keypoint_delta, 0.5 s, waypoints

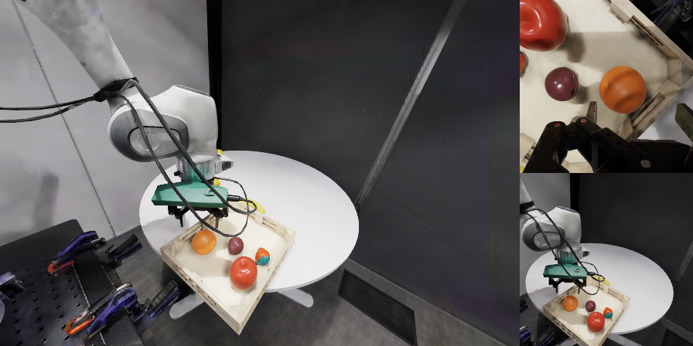R -127 370 341, -2 100 -2, -100 -2 -7, 83. Camera 476, 5 47 88, 99 -11 0

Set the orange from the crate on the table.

R505498504503499504503501502
